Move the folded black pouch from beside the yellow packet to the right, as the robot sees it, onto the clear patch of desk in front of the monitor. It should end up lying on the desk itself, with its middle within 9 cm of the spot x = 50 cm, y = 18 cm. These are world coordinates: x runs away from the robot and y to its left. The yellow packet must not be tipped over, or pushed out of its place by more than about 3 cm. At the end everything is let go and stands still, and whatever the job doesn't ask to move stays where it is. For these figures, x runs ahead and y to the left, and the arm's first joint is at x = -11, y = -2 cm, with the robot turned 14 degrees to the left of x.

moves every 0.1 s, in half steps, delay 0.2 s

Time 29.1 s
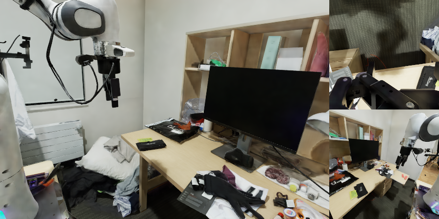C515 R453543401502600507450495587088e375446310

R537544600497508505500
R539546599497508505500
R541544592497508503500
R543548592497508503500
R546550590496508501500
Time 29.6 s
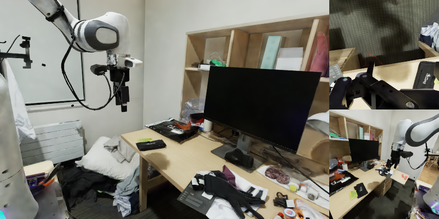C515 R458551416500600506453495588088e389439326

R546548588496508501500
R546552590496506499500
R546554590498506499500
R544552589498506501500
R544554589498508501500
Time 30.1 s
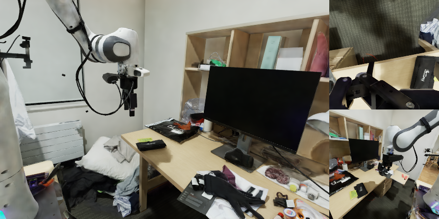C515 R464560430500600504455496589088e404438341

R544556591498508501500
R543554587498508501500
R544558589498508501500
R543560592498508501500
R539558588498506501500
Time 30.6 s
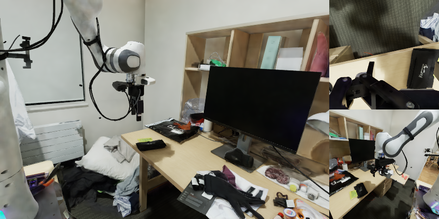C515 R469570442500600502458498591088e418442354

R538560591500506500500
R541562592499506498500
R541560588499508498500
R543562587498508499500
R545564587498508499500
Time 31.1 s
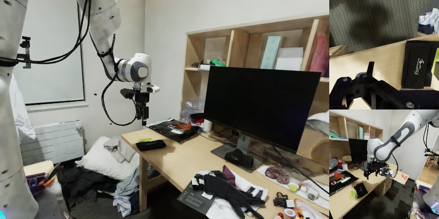C515 R474580455499600501460498592088e430450366

R544562583497506497500
R543562579497504497500
R539558572
R536550564
R533540555
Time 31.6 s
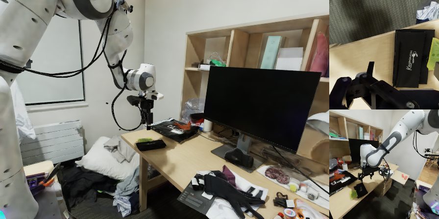C515 R479591468499600501462498592088e439460377

R530530543
R525522534495504497500
R523516527495504497500
R520512523495504497500
R519512521
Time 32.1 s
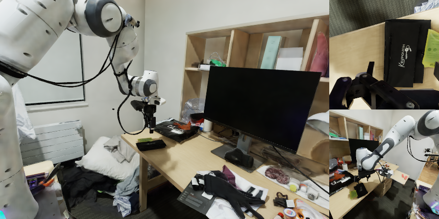C515 R483599476499600502462498593088e443469384

R518512519
R518512518
R517510516
R516506512495502497500
R515502508495502497500
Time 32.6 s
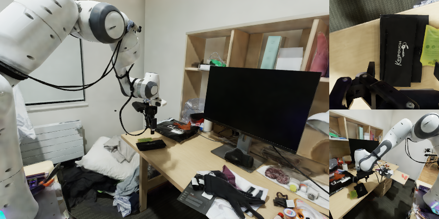C515 R484602479499600502462497593088e444473386

R512498505495502497500
R511496503495502497500
R511496501495502497500
R509496501
R505498503
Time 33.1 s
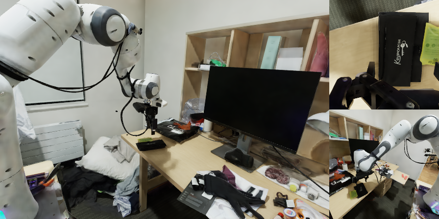C515 R485603480499600501463498593088e444474387

hold
hold
hold
hold
hold
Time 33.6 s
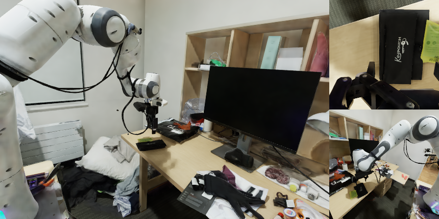C515 R486602481500600500463500593088e444475388

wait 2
R514524504
R530550508
R532556509
R531576513
R528588517
R523574520
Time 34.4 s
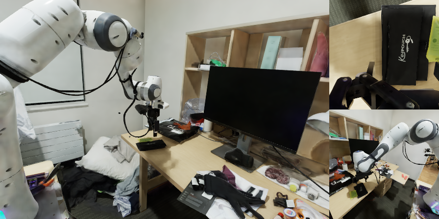C515 R489607480500600499465501593088e446479390

R519572521506496498500
R515568521506494498500
R510558520506494498500
R507550517506494498500
R507536517506494498500
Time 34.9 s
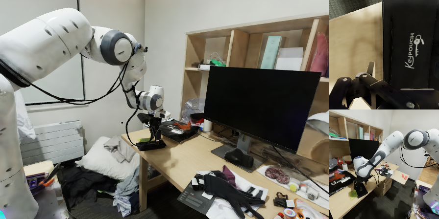C515 R491620480499600497465502594088e448489393

R508524514506496498500
R508512514506496498500
R508506514506496498500
R508502512506496498500
R505502511506496498500
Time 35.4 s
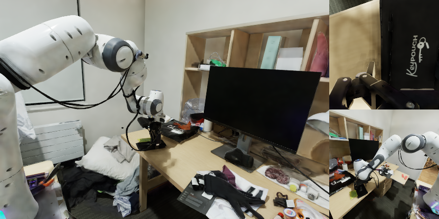C515 R491626481499600497465502594088e449493395

R505504509506496498500
R505504509506496498500
R502504506504496499460
R501502504502496499460
R501500502502496501460
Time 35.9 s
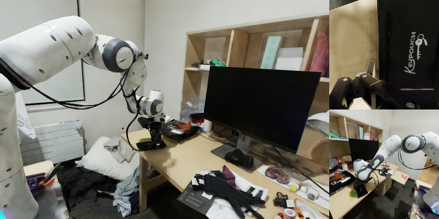C515 R492626482500600499465501594087e449494395

R499498498501498502460
R496502493501500502460
R495502491499500502460
R497498484499500502460
R501494477499500502460
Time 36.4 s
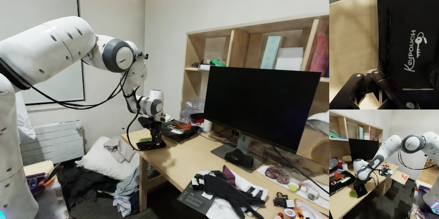C515 R493626483501600500463500593065e449494395

R508484464
R515478452
R512476450
R514456442
R512436438
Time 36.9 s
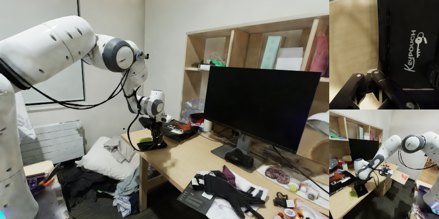C515 R495626482501600500462500593065e450493394

R503438449
R494448460
R482462470
R478476477
R478484482
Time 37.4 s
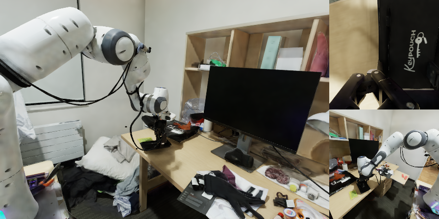C515 R500620476502600500463501593065e451487391

R483492486
R489498491
R494502495
R500504500
R501504504
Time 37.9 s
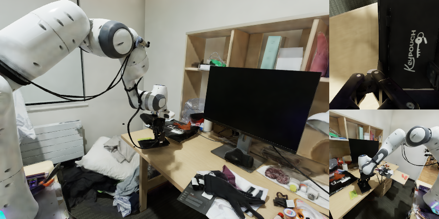C515 R497617473500600499463501593065e450483389

R502502506
R502502506
R502502506
R504502505
R504502505
R504502505
R504502505
R524502489
R542502475
R564502455
R579502443
R580502440
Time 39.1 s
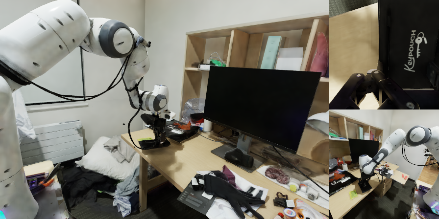C515 R499617471500600500463500593065e451483388

R578504439
R574504442
R569504445
R570508443
R569512444
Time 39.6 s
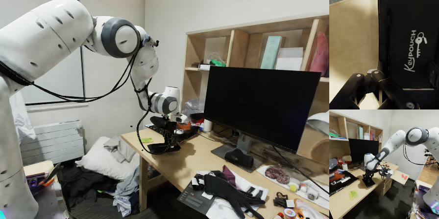C515 R514617460499600500463500593065e457483382

R564514449
R551514461
R539522471
R530528481
R525532486
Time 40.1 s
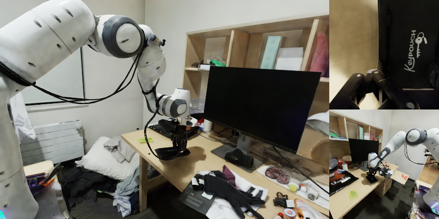C515 R525617449499600500463500593065e461483378

R523532487
R520532492
R517530495
R514530498
R513526500
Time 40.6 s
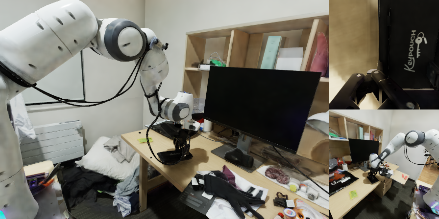C515 R528621446499600500463500593065e463485377

R511526501
R511524501
R511520501
R510514499
R510512499
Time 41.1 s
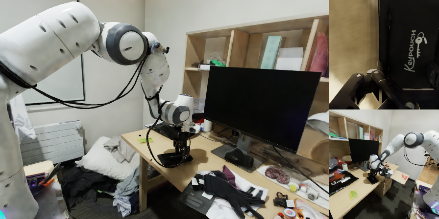C515 R528624446499600500463499593065e464488377

R510508499
R510508499
R507506502
R503504503
hold
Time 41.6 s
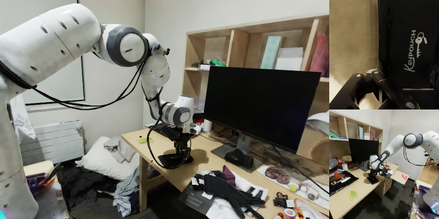C515 R529625445499600500463500593065e464489378

hold
hold
R497502497
R497502497
R497502497
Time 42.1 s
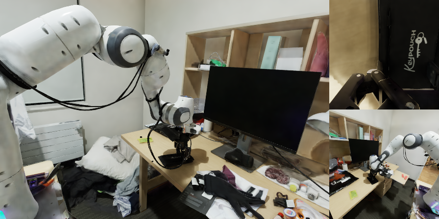C515 R529626446500600500463500593065e464489378

R497502497
R497502497
R497502497
hold
R497500497500502500523
R497498497500502500523
R499496496500502500523
R499492498500502500517
R498470501500500500507
R498450501
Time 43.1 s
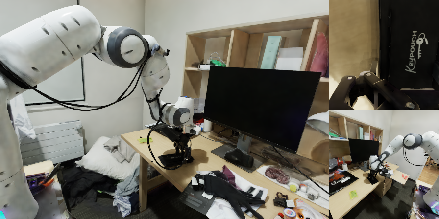C515 R529626446500600500463500593084e464489378

R491406499
R481366493
R459338481
R453366477
R438364467
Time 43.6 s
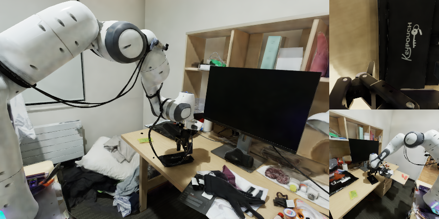C515 R531618447501600501464499593088e462485377

R444408469
R453440470
R465464475
R473480479
R478484484
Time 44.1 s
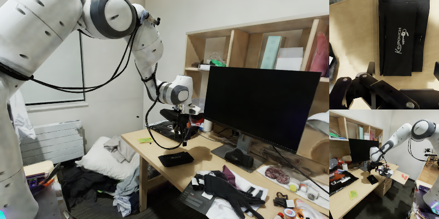C515 R526601446501600501463500593088e456472373

R481482487
R486480490
R489482493
R494488495
R497496497
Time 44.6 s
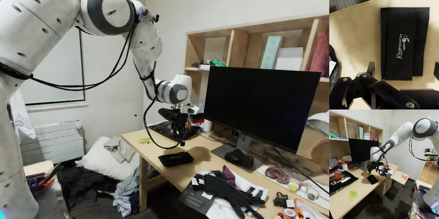C515 R524600444500600500463500593088e455470372

hold
R502506501
R503506503
R505504503
R505504503
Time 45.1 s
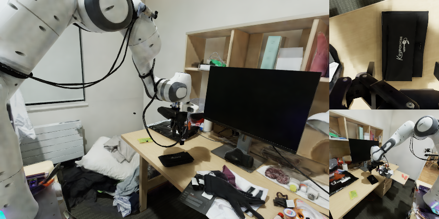C515 R523598443499600500463500593088e454468371

R505504503
R505504503
R506504505
R505504503
R506504505
R506504505
R506504505
R506502505
R506502505
R505500503
R503500503
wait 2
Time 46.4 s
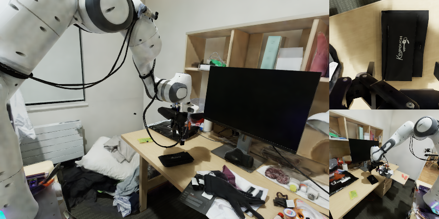C515 R523599443499600500463500593088e455469371

hold
hold
hold
hold
hold
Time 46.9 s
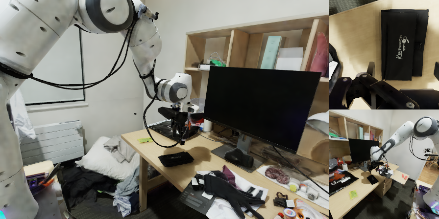C515 R523598444499600500463500593088e455469371

done
